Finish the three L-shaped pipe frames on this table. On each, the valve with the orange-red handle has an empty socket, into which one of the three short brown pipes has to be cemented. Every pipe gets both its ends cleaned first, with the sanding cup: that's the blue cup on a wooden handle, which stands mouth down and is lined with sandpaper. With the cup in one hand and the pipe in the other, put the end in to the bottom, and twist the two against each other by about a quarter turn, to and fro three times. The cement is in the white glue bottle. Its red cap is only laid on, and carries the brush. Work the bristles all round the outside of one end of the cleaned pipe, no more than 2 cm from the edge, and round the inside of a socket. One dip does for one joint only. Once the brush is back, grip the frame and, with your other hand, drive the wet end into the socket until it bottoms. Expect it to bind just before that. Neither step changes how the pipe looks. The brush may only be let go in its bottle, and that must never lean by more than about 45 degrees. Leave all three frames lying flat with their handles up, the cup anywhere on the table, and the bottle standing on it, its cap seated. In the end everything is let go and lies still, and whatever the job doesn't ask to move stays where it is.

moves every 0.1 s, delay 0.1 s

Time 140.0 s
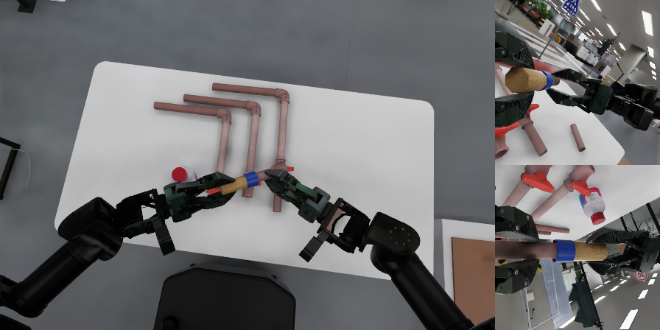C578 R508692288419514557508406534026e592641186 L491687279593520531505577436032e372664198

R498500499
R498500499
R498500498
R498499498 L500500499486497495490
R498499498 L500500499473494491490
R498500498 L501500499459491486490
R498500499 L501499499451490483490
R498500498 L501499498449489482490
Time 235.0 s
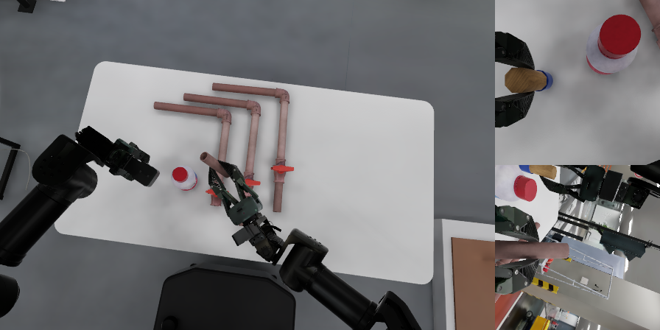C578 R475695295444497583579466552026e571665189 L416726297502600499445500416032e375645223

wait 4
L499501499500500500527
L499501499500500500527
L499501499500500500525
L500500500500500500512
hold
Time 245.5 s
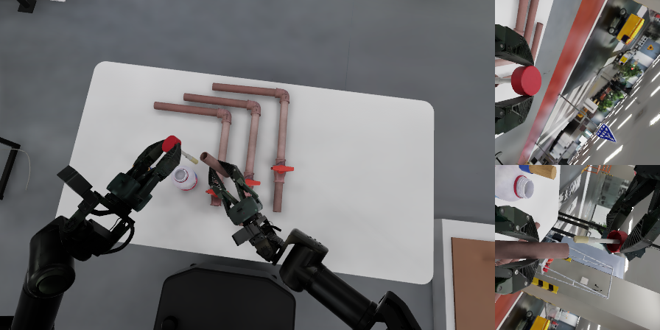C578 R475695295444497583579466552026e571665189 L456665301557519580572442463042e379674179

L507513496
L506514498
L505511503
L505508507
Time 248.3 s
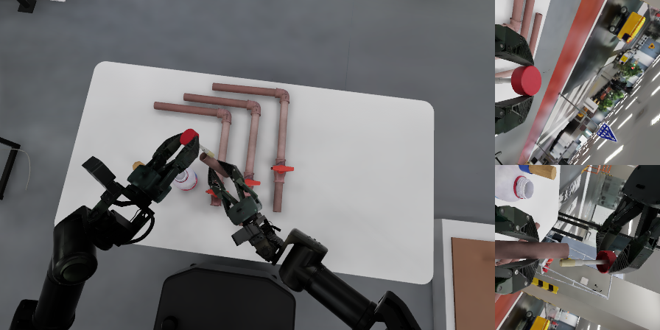C578 R475695295444497583579466552026e570665189 L466667306557520580572442462042e386677185

L495501491
L499498490
L496502493
L493505497
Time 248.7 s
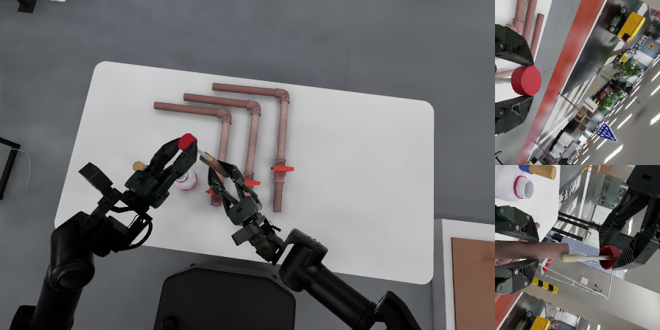C578 R475695295444497583579466552026e570665189 L465667303557519580572442462042e385678182

L492504495
L493503492
L492505497
L493506502
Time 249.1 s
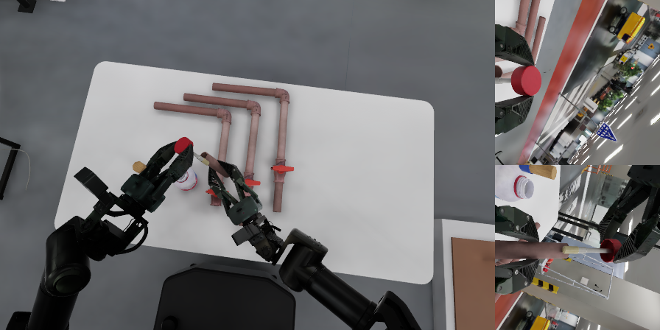C578 R475695295444497583579466552026e570665189 L463668301557519580572442462042e384677179

L492506501
L489507498
L491507503
L496506507
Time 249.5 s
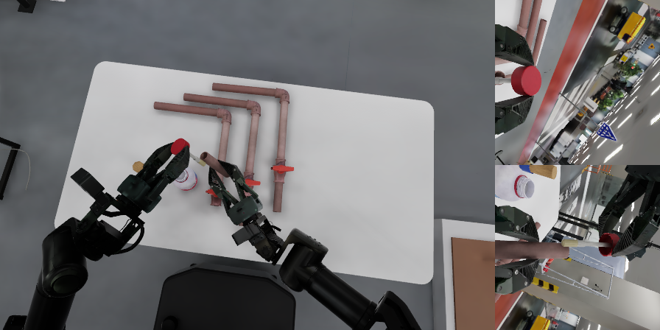C578 R475695296444497583579466552026e570665189 L460669301557519580572442462042e382676178

L496505507
R498500499 L493506504
R498500498 L492504504
R498500499 L492503504
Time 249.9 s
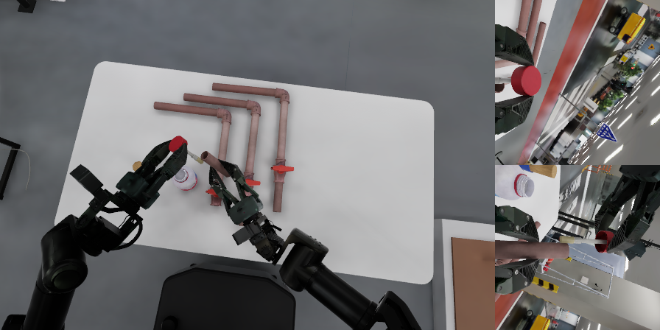C578 R475695296444497583579466552026e571665189 L458671303557519580572442462042e382676179

L490496507
L487488509
L490489507
L495497503
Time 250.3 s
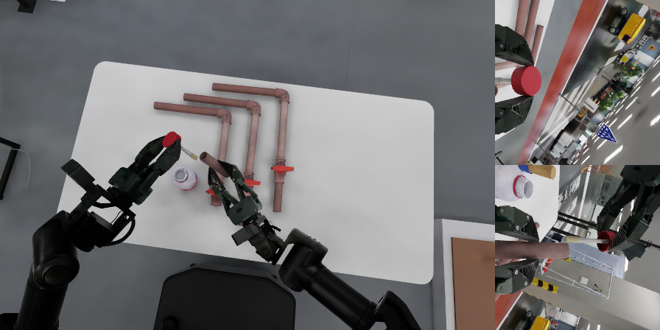C578 R475695295444497583579467552026e570665189 L454668306557519580572442462042e380675181

hold
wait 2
R504502499499501500490 L499499500501501501490
R507504498 L497496501502503503490
R514508495495502500490 L496495501505505505490
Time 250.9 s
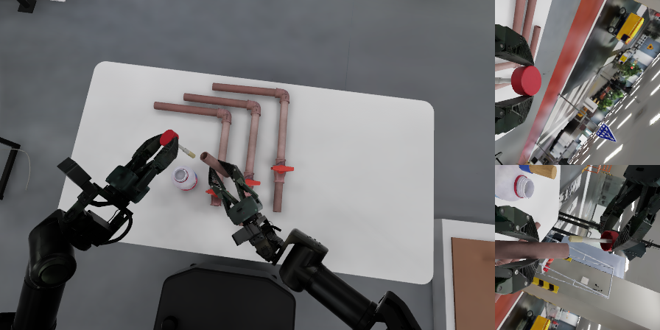C578 R475695295445497583579467552026e571665188 L454668306558519579572443461042e379674181

R519511493492502500490 L495493501508507507490
R522512488489503500490 L496498497510510509490
R523514485487504499490 L498501494512511510490
R521513482485505499490 L500509490512511511490
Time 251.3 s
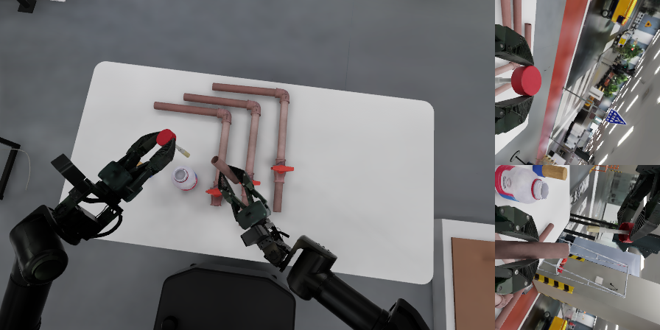C578 R483701292448509585581473553026e577662185 L453666305566516574572456446042e373670183

R520512481483505499490 L504516485511512511490
R518510479482505500490 L505518484510512511490
R519510480483506500490e515489487 L505518484510512511490
R518509481483506499490e512490489 L505517484511512511490
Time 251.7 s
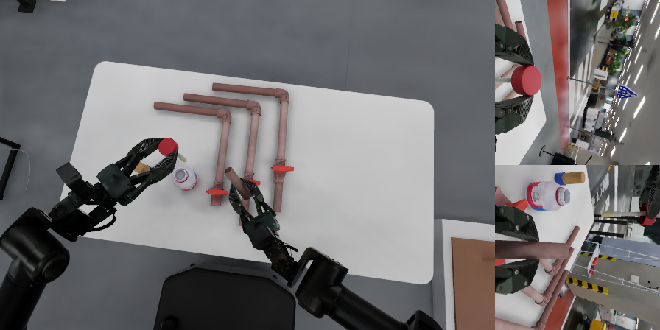C578 R491707284454531583584485552026e585657180 L454670300575515564566478428042e367665181

R518511480482506499490 L505517485511512511490
R516508483485505500490 L505518484511512510490
R514506487487504500490 L505517485511512510490
R510503491491503500490 L505518484511511511490
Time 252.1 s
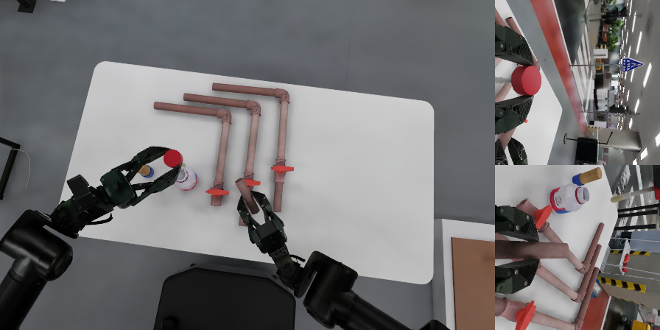C578 R497713275461552576588497547026e588653177 L456676294583516553554501416042e364662182

R507499496495502500490 L505515485511511511490
R504500498 L505514485511512510490
R502498501 L505514486512512510490e501500505
R501498501 L505515486512512511490
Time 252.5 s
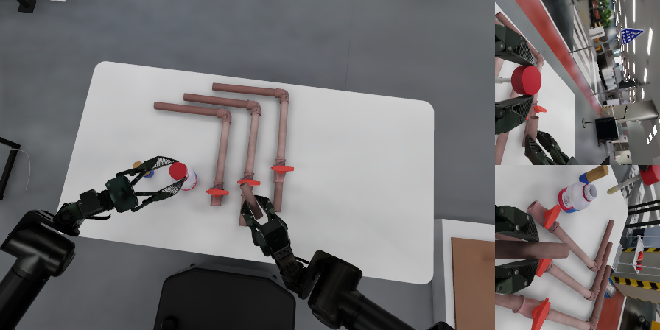C578 R499714273463557573589500545026e590651177 L458682287588522542537523410042e363660183

R501498501 L505514486511512511490
R501498501 L504513486511512510490
R500498501 L504513486512512510490
L505514486512512511490
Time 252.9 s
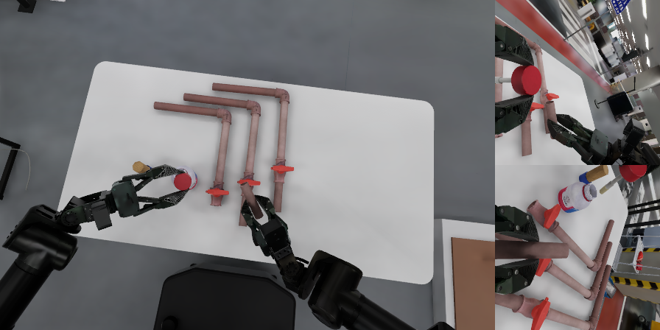C578 R500714273463557573589500545026e590651177 L460688281591529530516543411042e363659185

L505514486512512511490
L505514485512512510490
L504516484511512510490
L505517483511512511490
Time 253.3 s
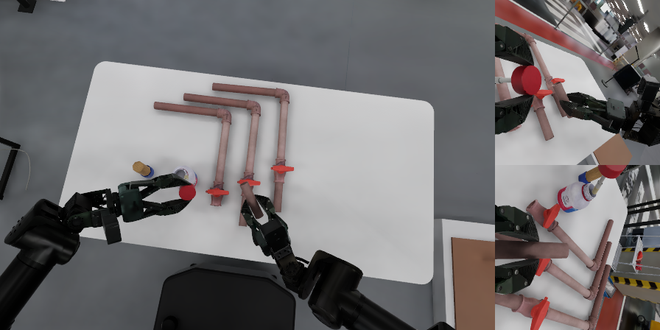C578 R500714274463557573589500545026e590651177 L462694275590539521493558419042e363658188

L505518483512512511490
L505519481512513510490
L505520480512512510490
L505520480512512510490
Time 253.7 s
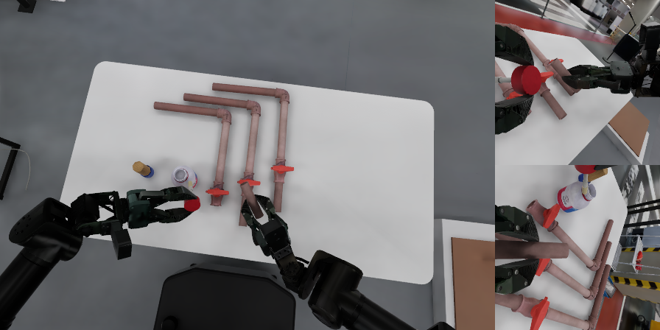C578 R500714274463557573589500545026e590651177 L464702268586550513470568433042e363658190

L506518478512513510490
L506518479512512510490
L507518480512512510490
L507518479511513510490
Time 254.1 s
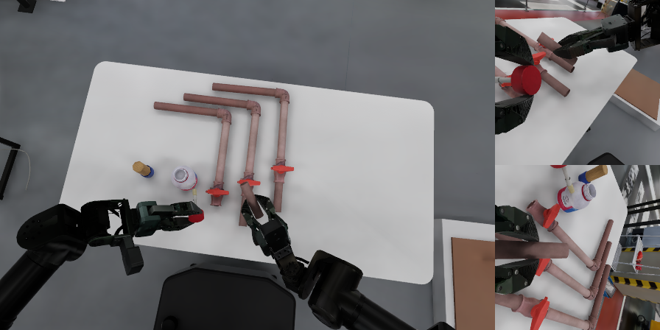C578 R500714274463557573589500545026e590651177 L465710260579561508449572453042e363658191

L507518479511513510490
L507518478512513510490e504506497
L508518478512512509490e505507496
L506510485507507505490
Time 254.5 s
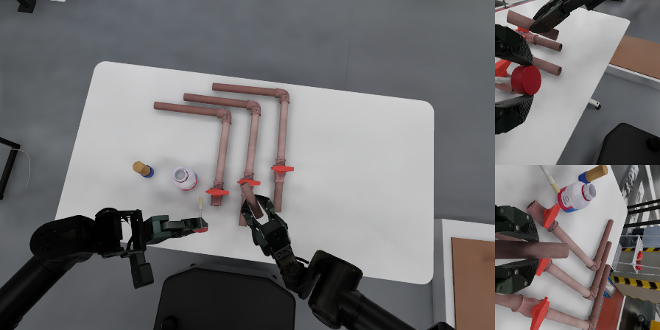C578 R500714274463557573589500545026e590651177 L467719252570571506432569475042e364659191

L505510487505507504490
L504513489506508506490
L505512488506507505490
L504505493504504503490
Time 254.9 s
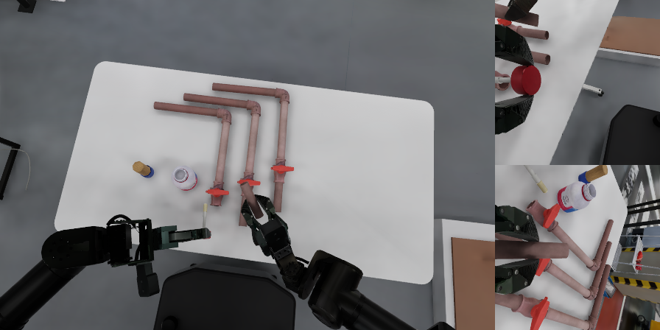C578 R500714274463557573589500545026e590651177 L468724247564576506424564489042e365660191

L503505494503504502490
L502507495503504502490
L503507496503503502490
L503506496503503502490
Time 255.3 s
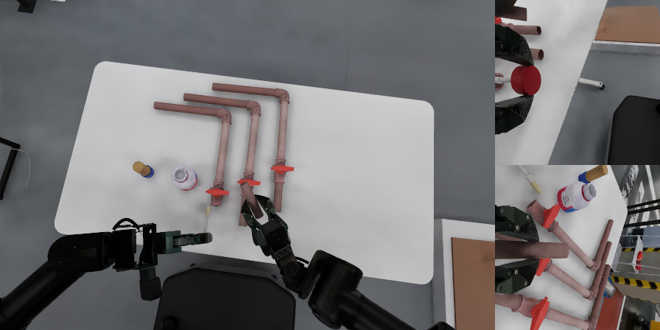C578 R500714274463557573589500545026e590651177 L468727246561579507421562496042e366661191

L503504496503503502490
L502504498502503501490
L502505499502503501490
L502505500
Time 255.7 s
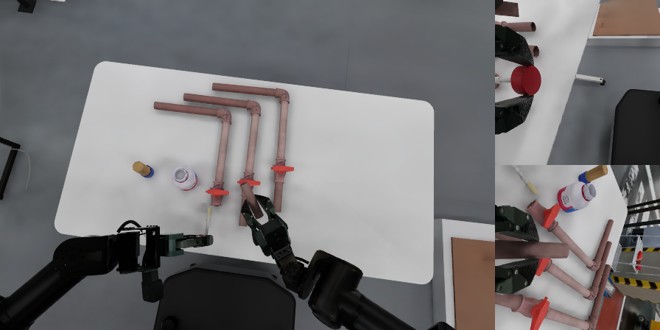C578 R500714274463557573589500545026e590651177 L469729245559580508420560501042e366662191

L502501499
hold
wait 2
L504505499498501500490
L506510499496501500490
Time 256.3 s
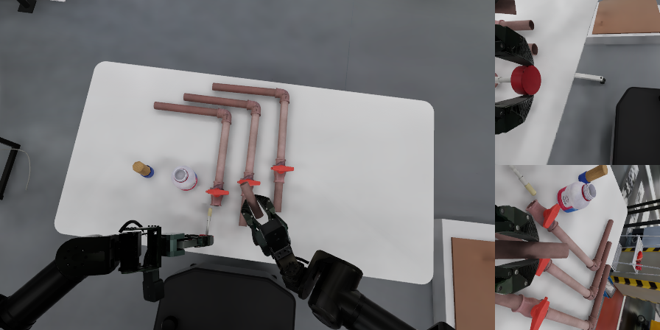C578 R500714274463557573589500545026e590651177 L469730245559580507419559502042e367662191

L507512500497501501490
L507510501
L505505503
L502502505
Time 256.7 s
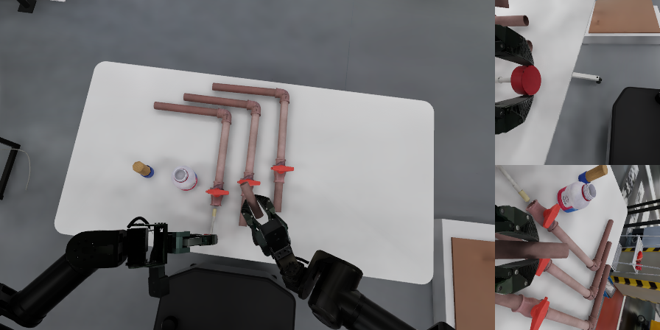C578 R500714274463557573589500545026e590651177 L472734245559581504419559501042e371665194

L500501508
L501501508
L501500507
L502499507
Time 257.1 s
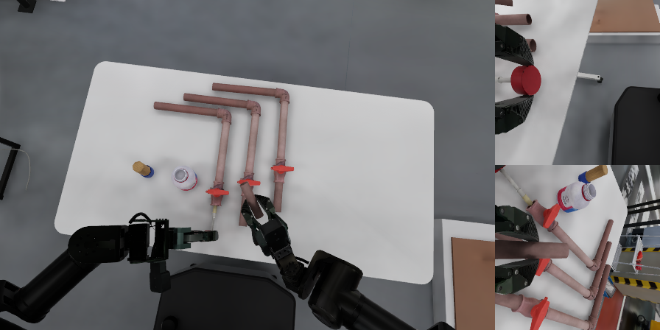C578 R500714274463557573589500545026e590651177 L472735248558581504419558501042e372665195

L502500507
L501500506
L500500503
hold
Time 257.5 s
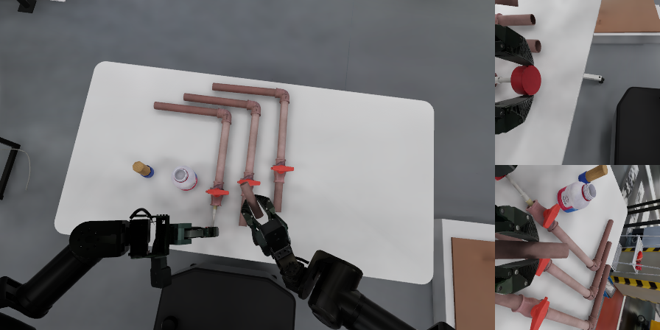C578 R500714274463557573589500545026e590651177 L472734250558581504419558501042e373666197

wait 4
L498501500500499500490
L496501501
L494501500501499499490
L494500501
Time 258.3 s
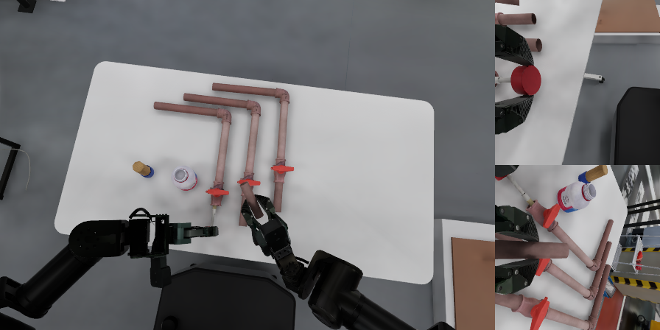C578 R500714274463557573589500545026e590651177 L472735250559581505419559501042e373665197

L496501500505500500490
L500500500508500499490
L503500497507500499490
L504500497506500499490
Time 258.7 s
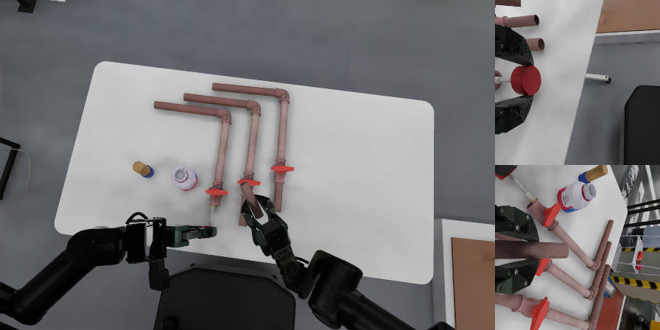C578 R500714274463557573589500545026e590651177 L471735251559580512420559506042e371665194

L506500498504500499490
L506500498
L508499499498500500490
L507499498496500501490
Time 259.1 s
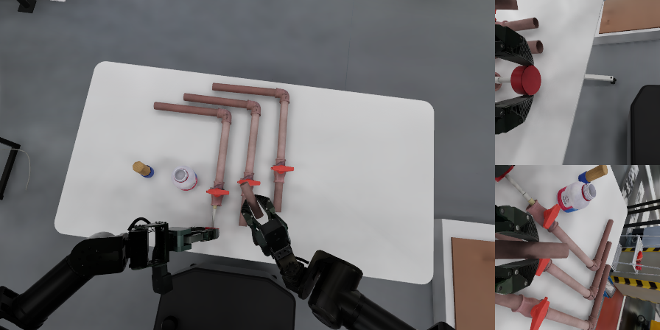C578 R500714274463557573589500545026e590651177 L473735250560579514420559507042e371666192

L506499501494500501490
L504500501493500501490
L502499502492500500490
L500499502492500501490
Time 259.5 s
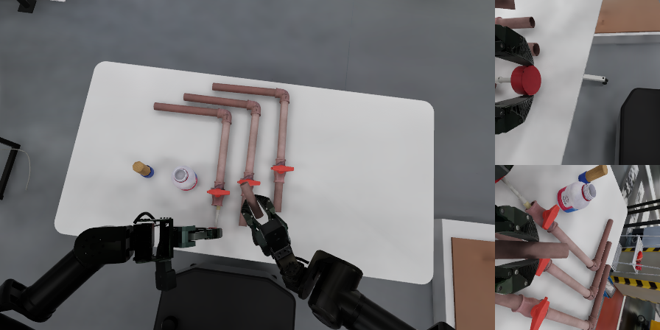C578 R500714274463557573589500545026e590651177 L475735249559581506419559502042e374667196

L497500503493500501490
L497500503493500501490
L494501503495499501490
L495500503497500500490
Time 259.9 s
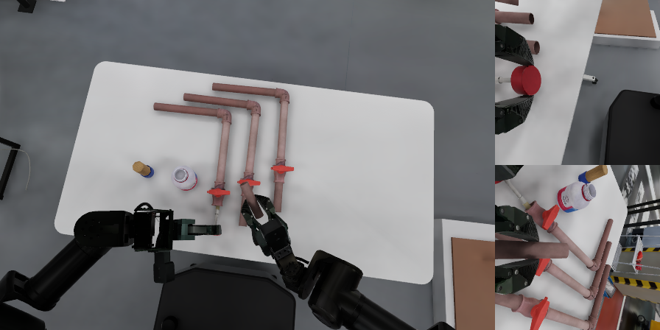C578 R500714274463557573589500545026e590651177 L474735250558581498419558495042e377667200

L493501501
L491502502501500501490
L492502501503499501490
L493502500505499500490
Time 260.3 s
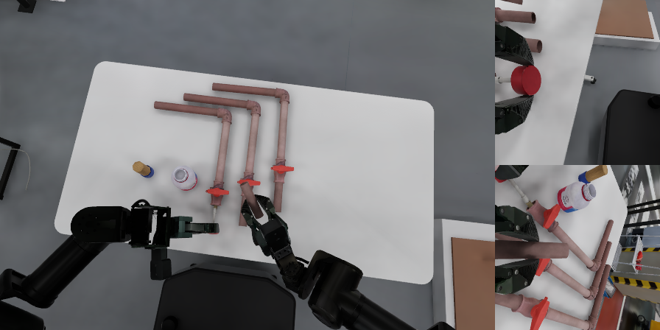C578 R500714274463557573589500545026e590651177 L472734251558581497419558495042e376666201

L495501498507500499490
L496501498508500499490
L499500498509500499490
L501500498509500499490
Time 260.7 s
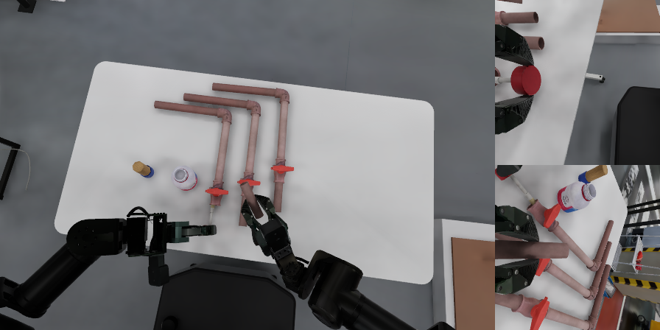C578 R500714274463557573589500545026e590651177 L470735251559581506419559501042e373665196

L503500498507500499490
L504500498506500499490
L504499498499500500490
L504499497492500500490
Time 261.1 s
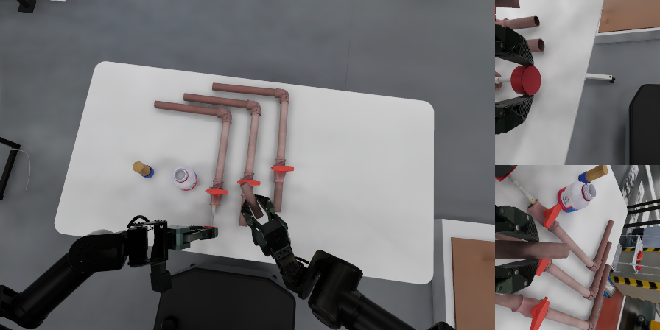C578 R500714274463557573589500545026e590651177 L472735251559580512420559506042e371665193

L503499496493500500490
L500500494496500501490
L499501490497500501490
L499500494
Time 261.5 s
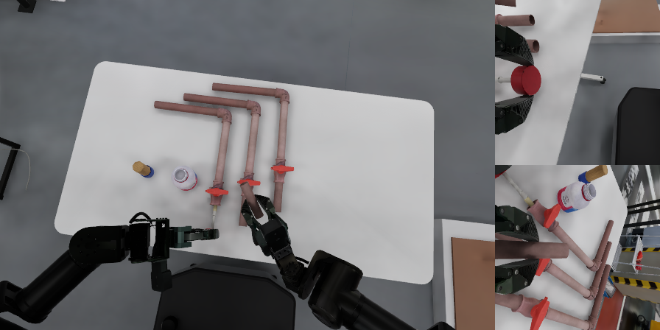C578 R500714274463557573589500545026e590651177 L472735248559581506419559501042e372666195

L499500494
L499500493
L499500492
L498501492501500500490
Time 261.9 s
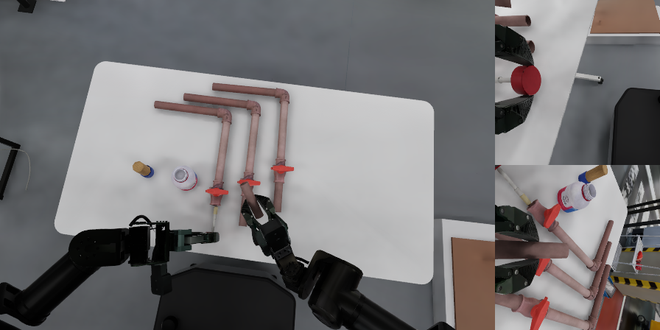C578 R500714274463557573589500545026e590651177 L473734246559581505419559501042e372666194

L498501495
L499500498
hold
hold
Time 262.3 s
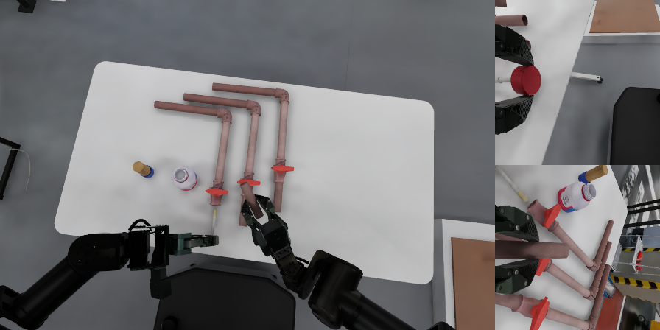C578 R500714274463557573589500545026e590651177 L472735244559581505419559501042e370665192

hold
L499494500500498498490
L499489500499496497490
L499479498496493495490
L499470498494491493490
L497466501494488490490
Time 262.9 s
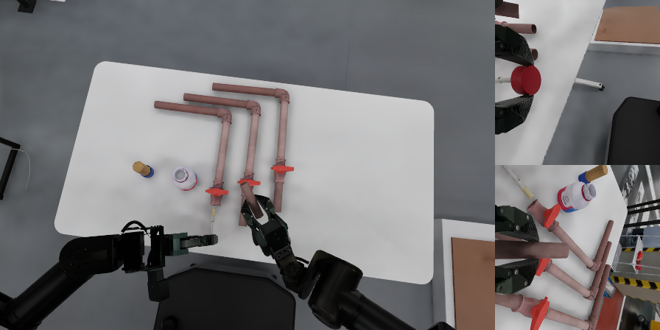C578 R500714274463557573589500545026e590651177 L472728244563577507423564493042e368664189

L496466503493486489490
L495472505492486489490
L495477509492486488490
L493483512492486488490
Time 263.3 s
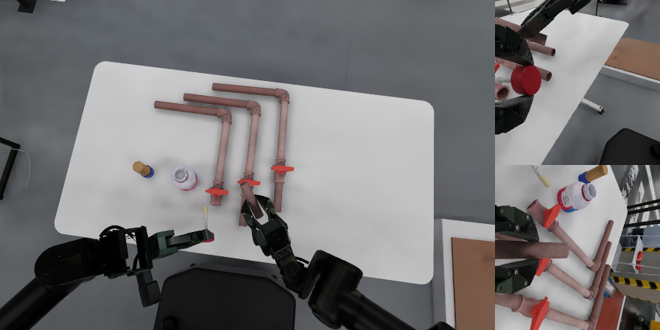C578 R500714274463557573589500545026e590651177 L471714247574566514440574469042e362660182

L493487514492486489490
L493488515492486489490
L493488515492485489490
L493488515492485489490
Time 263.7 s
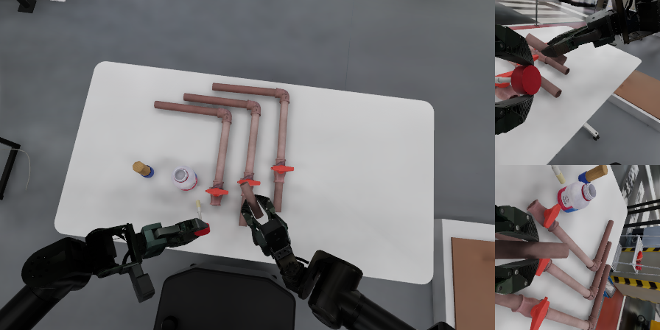C578 R500714274463557573589500545026e590651177 L468708254580555523461578451042e361659176

L495487514492486488490
L495486514492486488490
L494487515492485488490
L494486515492485488490
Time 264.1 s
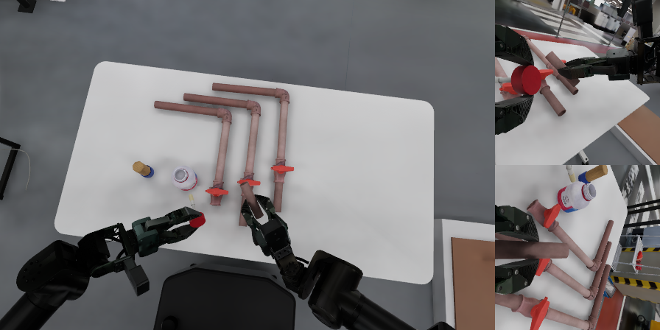C578 R500714274463557573589500545026e590651177 L466702260583544535486576436042e363661170

L494486514492486488490
L495485514493486488490
L495486515493485488490
L495486514492485488490
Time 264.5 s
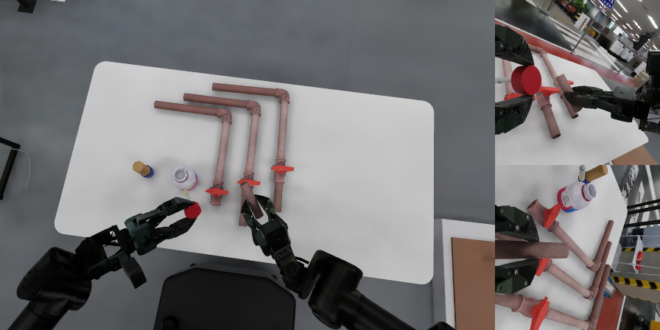C578 R500714274463557573589500545026e590651177 L464697266581536546510570429042e366663164

L494486514492486488490
L494485515492486488490
L494485516492486488490
L495486516493486488490
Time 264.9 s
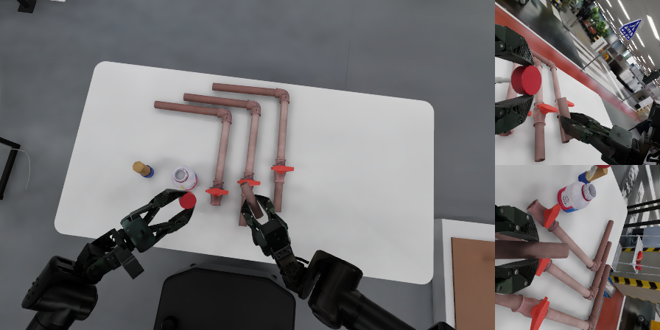C578 R500714274463557573589500545026e590651177 L461691273575528560539555426042e373668157

L494488516493485488490e526515487
L494492517493485488490e528516489
L493495519493486487490
L493498519493487488490
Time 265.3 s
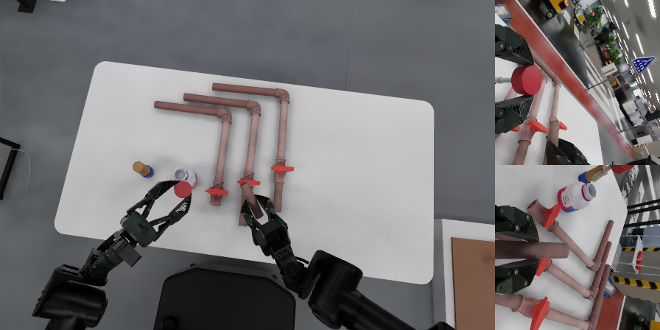C578 R500714274463557573589500545026e590651177 L458689280566524571559541431042e382673153

L494499518494489491490
L496499514496491493490
L499497508498495495490
L499499506498496496490
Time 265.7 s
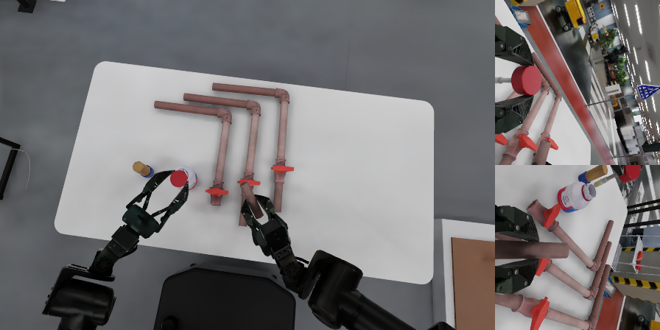C578 R500714274463557573589500545026e590651177 L456689286558522578573528438042e389677153

L498499508498496496490
L498499508498496496490e500501505
L497500508498495496490e497501506
L499501505498497498490
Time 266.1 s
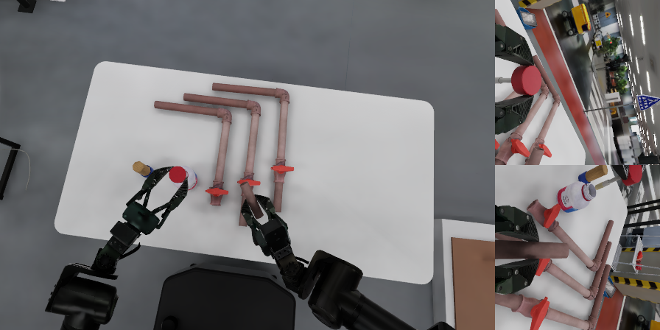C578 R500714274463557573589500545026e590651177 L455689289554521581578522442042e392678154

L500501504498498497490
L499499506499497496490
L498499505499497498490
L499500502e496499503
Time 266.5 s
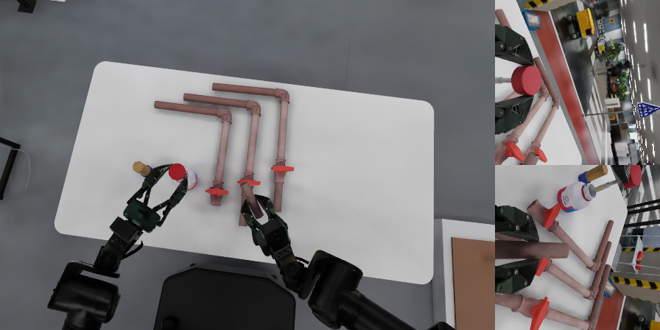C578 R500714274463557573589500545026e590651177 L454689290552522583581518444042e392679155

L501498501e494498502
L502498500
L501498500
hold
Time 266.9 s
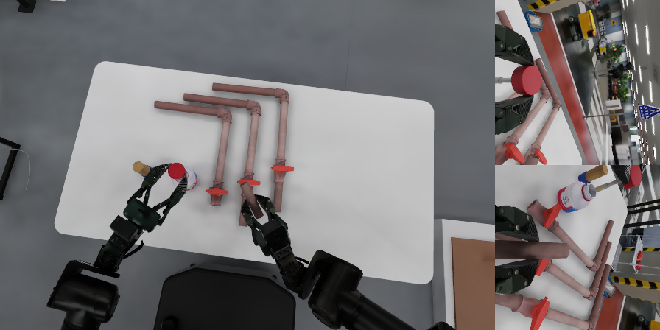C578 R500714274463557573589500545026e590651177 L454689291551522583582517445042e391679156

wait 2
L498514501
L495529503500500501490
L495530501
L496529501
L496531502e495499504
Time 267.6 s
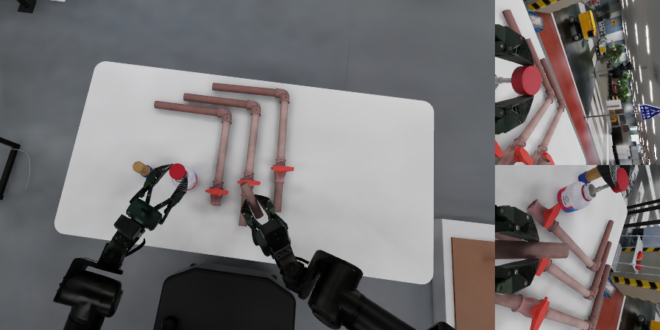C578 R500714274463557573589500545026e590651177 L453697292551521583582518445042e391679156

L495532502e494499505
L497525501
L498521501
L498517501
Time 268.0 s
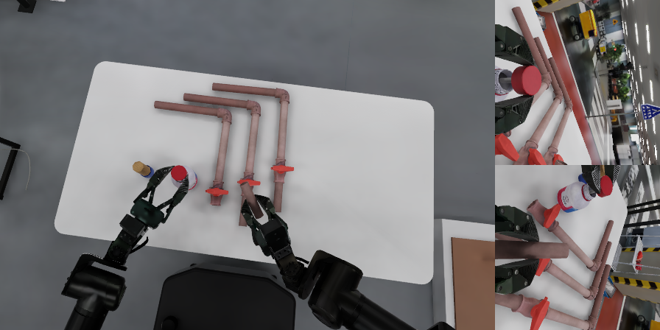C578 R500714274463557573589500545026e590651177 L451707292551522583581518445042e390679157

L498512501
L499510501
L499509500
L499507501e495499504
